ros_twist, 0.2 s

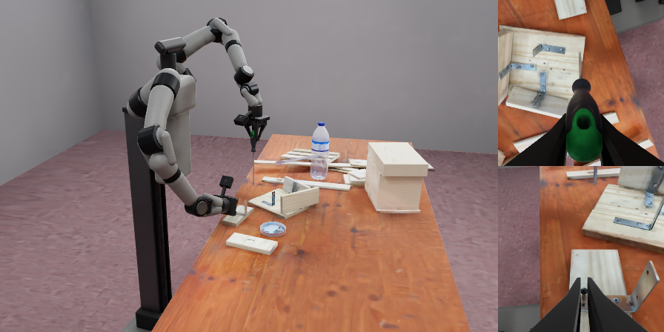R 264 -47 59, 6 94 -33, 100 -6 -1, 5. L 294 118 283, 0 0 -100, -95 30 0, 24. Camera 923 -1647 847, -33 88 -34, 94 35 0

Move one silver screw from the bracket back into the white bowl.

right_twist: {linear: {x: 0.023, y: -0.023, z: 0.084}, angular: {x: -0.18, y: -0.04, z: 0.29}}
right_gripper: {position: 0.000}
left_twist: {linear: {x: 0.000, y: 0.000, z: 0.000}, angular: {x: 0.00, y: 0.00, z: 0.00}}
left_gripper: {position: 0.013}
